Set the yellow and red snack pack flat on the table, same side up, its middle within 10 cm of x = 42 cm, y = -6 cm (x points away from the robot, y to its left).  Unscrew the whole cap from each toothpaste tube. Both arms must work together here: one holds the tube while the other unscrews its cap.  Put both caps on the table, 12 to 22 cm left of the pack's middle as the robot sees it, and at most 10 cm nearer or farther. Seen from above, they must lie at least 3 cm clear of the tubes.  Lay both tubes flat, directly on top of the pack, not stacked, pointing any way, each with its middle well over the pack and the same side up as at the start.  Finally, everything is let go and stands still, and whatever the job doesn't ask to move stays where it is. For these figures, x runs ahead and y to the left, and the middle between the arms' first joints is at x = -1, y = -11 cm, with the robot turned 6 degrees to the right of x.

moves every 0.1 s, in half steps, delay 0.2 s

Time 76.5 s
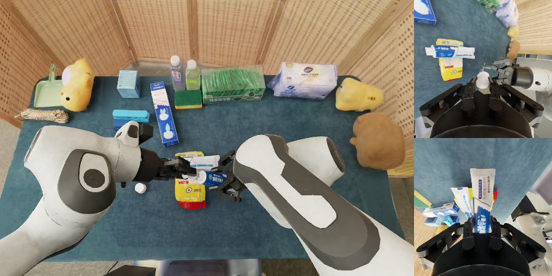C569 R507662285436577500499500400038e556537196 L490644287572570502569429513028e416537191

R496498499 L500502487494502504490
R496498499 L500506487494502504490
R496498499 L500506487494502504490
R496498499 L501504492
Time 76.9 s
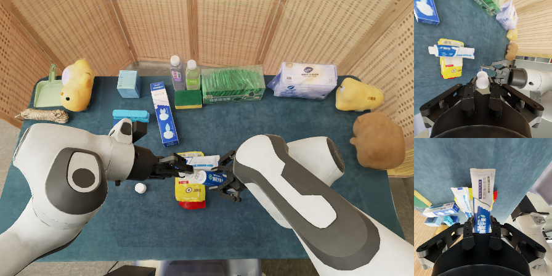C569 R507662285436577500499500400038e556537196 L490643286572570502569429514028e415538189

R496498499 L499502496
R496498499
hold
hold
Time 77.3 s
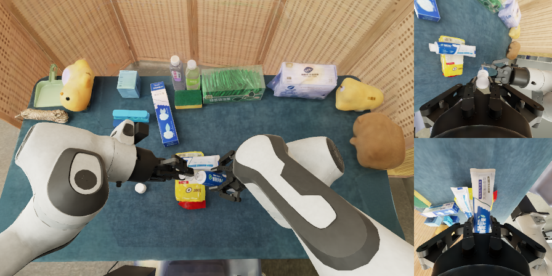C569 R507662285436577500500500400038e556537196 L490644285571571500570430515028e415538189

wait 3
R492504499500500494490 L474512508501502509490
R481508500501500485490 L447524518502504518490
R472514501502500477490 L426534525504504525490
R468518502499502472490 L417540533504504527490
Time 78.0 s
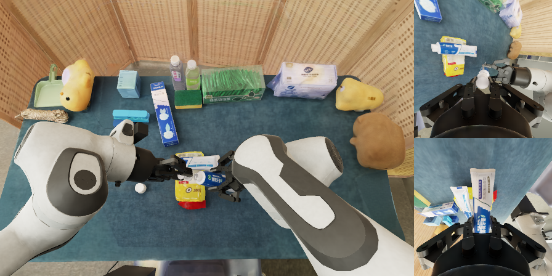C569 R506662284437578499501500400038e555537196 L487645285568573500573433513028e416538189

R464522500500504470490 L416544535503504528490
R467524503500504470490 L417550537502506530490
R470526507500504470490 L417552539502506532490
R472530507500504470490 L417554545502506532490
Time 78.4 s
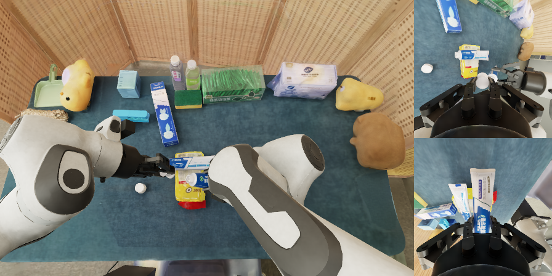C569 R501664284447585499502501400038e554537196 L473649288557582501582443510028e417537189

R471532509500506470490 L417552550503506533490
R468534512500506468490 L420560553503504535490
R465534515500506468490 L425566552504504537490
R464532517500504470490 L435568547503504535490
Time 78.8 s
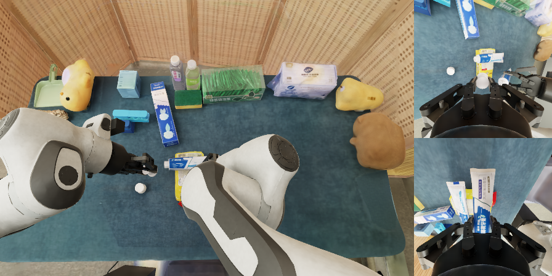C569 R497667282461592499502500400038e550537196 L458656292542591500591458506028e420537192

R464532519500504470490 L445580542503504535490
R463534521502506471490 L452590541501504534490
R463532521501506473490 L460590537502502532490
R464534519502506475490 L470598532500502532490
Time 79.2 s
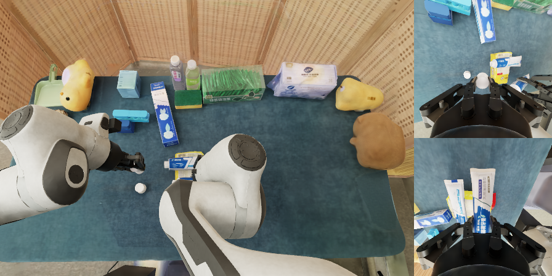C569 R492670282475597499502499400038e546538199 L450666294527596501596473504028e424537199

R464536519502504475490 L476606528500502530490
R464538517502504475490 L481610523501502528490
R466544518502504475490 L486610521500500523490
R471548516502506477490 L489604519500500517490
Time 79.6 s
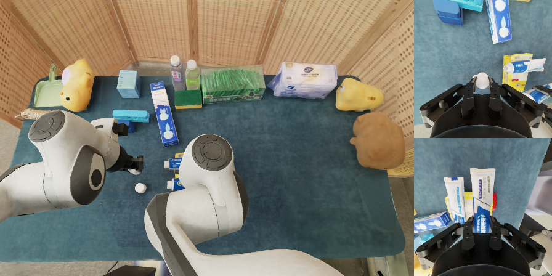C569 R489673283486599499502500400038e542539202 L446677296515599500599485503028e429538209

R476546515500506481490 L493592519500502513490
R480542514500504483490 L497578520501500511490
R482536515499504485490 L502564524502500507490
R485526514499504489490 L506548525
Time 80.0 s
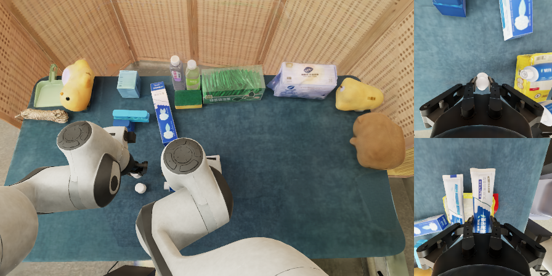C569 R487678283496600500502500400038e537541207 L444690295507600499600493503028e435541220

R487522513500504494490 L508542526
R490520511 L508538526
R492518510 L506538525
R492518512 L502538524
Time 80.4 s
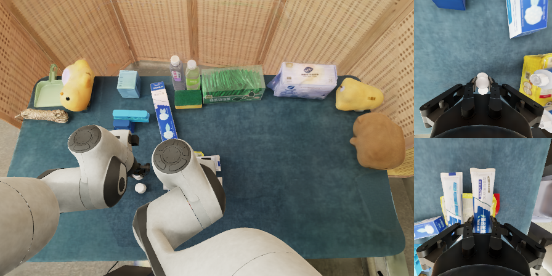C569 R486681283499600499502499400038e535542209 L444694295506600498600494504028e437542224

R490522511 L500538523
R489526513 L500540523
R489526513 L498536523
R488524515 L498530523
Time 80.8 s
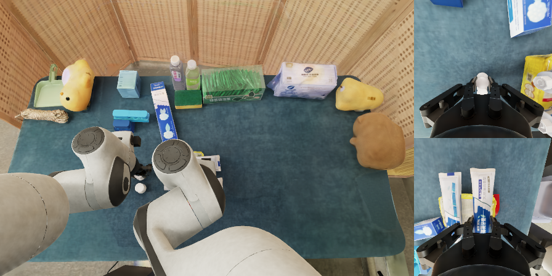C569 R486682283500600499502499400038e534543210 L445697295506600499600494504028e439544227

R487518514 L498524523
R487514514 L498520523
R487510514 L498518523
R487510513 L498518523
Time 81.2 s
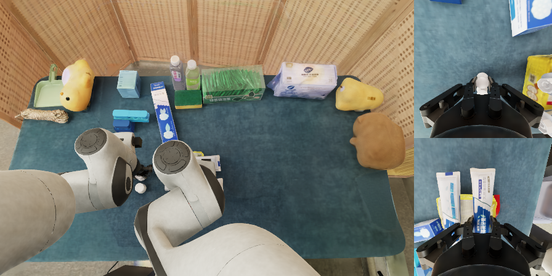C569 R487683283500600499502499400038e534543211 L445698295506600498600494504028e440545229

R488510511 L498518518
R491510507 L500516513
R496506505 L500510506
R499502502 L501502503
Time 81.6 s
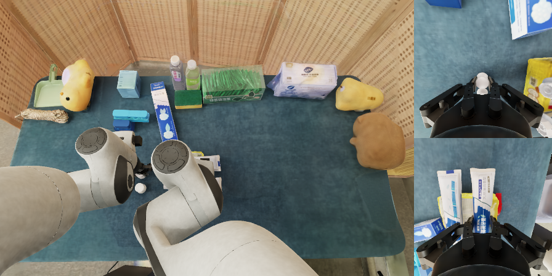C569 R485684284500600500500500400038e533544211 L444700298506600500600494503028e441546230

hold
R503496499 L502494501
R504496499 L502494501
R504496499 L502494501
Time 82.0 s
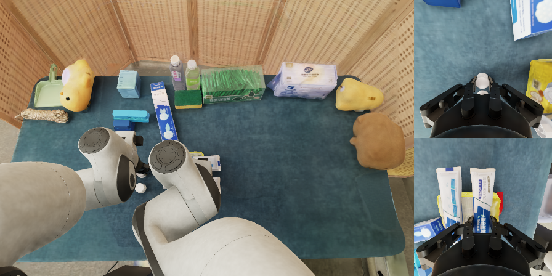C569 R485685285500600500500500400038e532545212 L444701298505600500600495503028e442547232

R503496499 L502494501
R503496499 L502494501
R503496499 L502494501
R501496498 L502494501
R501496496 L502494501
R501496496 L502494501
R501496496 L502494501
R501496496 L502494501
R501496496 L502494501
R501496496 L502494501
R501496496 L502494501
R503498497 L502494501
R503498497 L502494501
R503500497 L502494501
R504502495 L502494501
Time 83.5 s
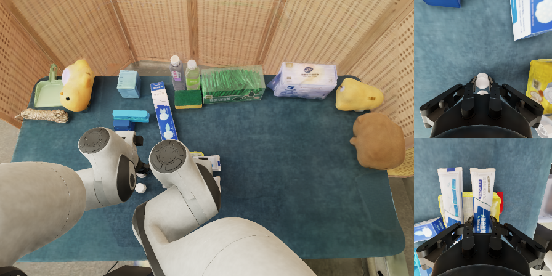C569 R485685285500600500500500400038e532544212 L444701298505600500600495503028e442547232

R504502495 L502494501
R503500497 L502494501
L502494501
L502494501
L502494501
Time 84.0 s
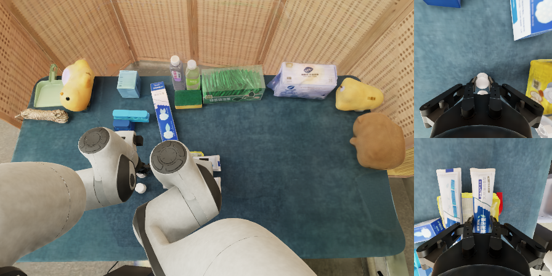C569 R485685284500600500500500400038e532544212 L444701298505600500600495503028e442547232

L502494501
L502494501
L502494501
R500502500500500500517 L502494501500500500519
R500502500500500500517 L502494501500500500519
R500502500500500500517 L502494501500500500519
R500500500500500500513 L501494498500500500513
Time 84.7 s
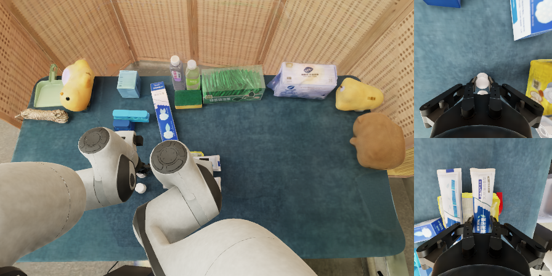C569 R485685284500600500500500400042e532544212 L444701298505600500600495503033e442547232

L501496496
L500496494
L500498494
L500498494
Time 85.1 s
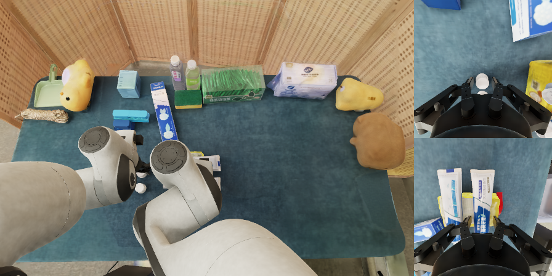C569 R485684285500600500500500400055e532544212 L444700299505600500600495503047e442547232

L500498494
L500498494
L500498494
L500498494
R500472500 L500460494
R500442500 L500422494
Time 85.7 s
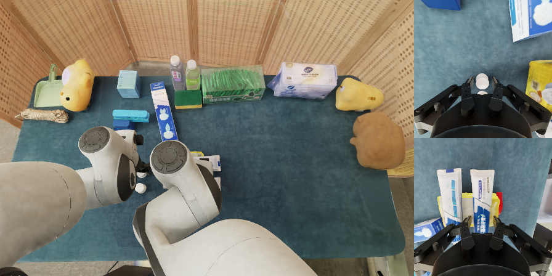C569 R485685284500600500500500400055e533544211 L445700299505600500600495503047e441546231

R499414502 L501386498
R499392504 L506360500
R499384504 L507352498
R498386506 L503352497
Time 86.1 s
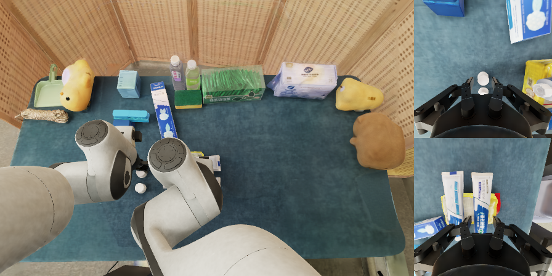C569 R485677284500600500502500400055e537542207 L444690300503600498600497503047e438543223

R496390505 L501358498
R496396505 L499362504
R494428506 L496402505
R494460506 L491440507
